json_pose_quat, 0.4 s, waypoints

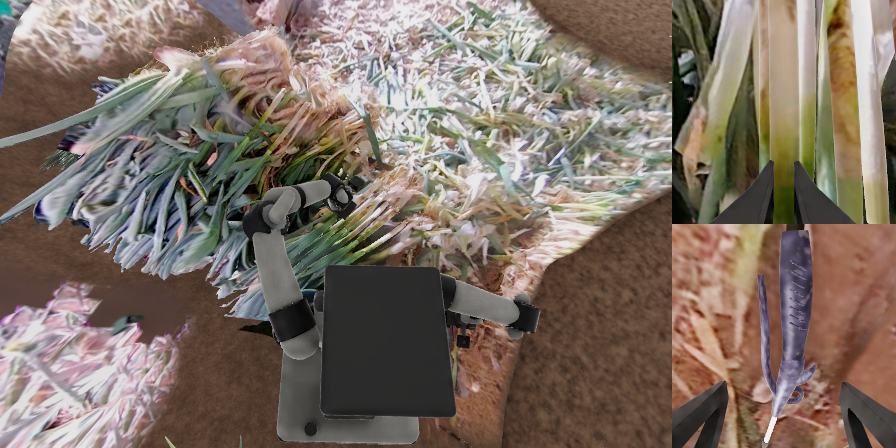R 133 -420 108, -1 0 -100, 7 100 -1, 67. L 430 32 452, 20 -17 -96, -64 -77 0, 11. Camera -199 39 1558, 46 1 -89, 3 -100 0
{"right": {"position": [0.133, -0.420, 0.108], "rotation": [0.007, -0.034, -0.999, 0.003], "gripper": 0.067}, "left": {"position": [0.430, 0.032, 0.452], "rotation": [0.048, 0.932, -0.335, 0.127], "gripper": 0.011}}

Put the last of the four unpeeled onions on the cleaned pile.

{"right": {"position": [0.133, -0.421, 0.108], "gripper": 0.068}, "left": {"position": [0.428, 0.030, 0.440], "rotation": [0.044, 0.934, -0.331, 0.123], "gripper": 0.008}}
